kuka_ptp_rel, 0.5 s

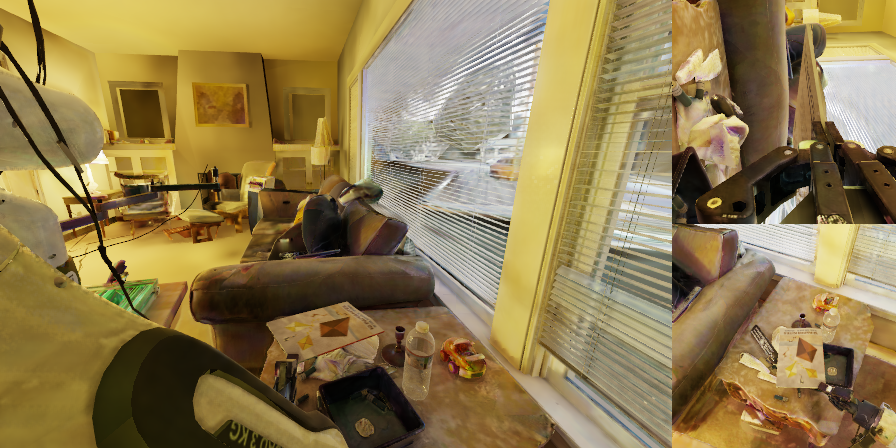R joints -75 70 26 -116 37 111 -72, 384 -35 185, 27 96 -3, 2 3 100, 5. Camera 346 -469 579, 26 93 -27, 96 -26 2

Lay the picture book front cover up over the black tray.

PTP_REL {A1 -2.00, A2 1.92, A3 -1.43, A4 6.06, A5 0.82, A6 -3.17, A7 1.25}
GRIP(0.0)
